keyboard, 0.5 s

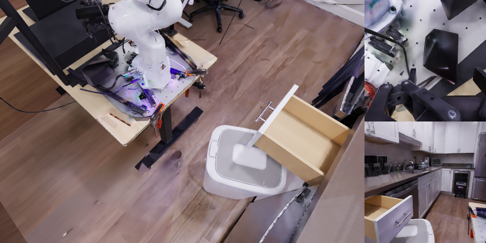R -378 684 792, 6 97 -23, -97 0 -24, 87. Camera 626, 0 89 45, 100 0 0

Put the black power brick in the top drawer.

> a2 f50 s20 e1
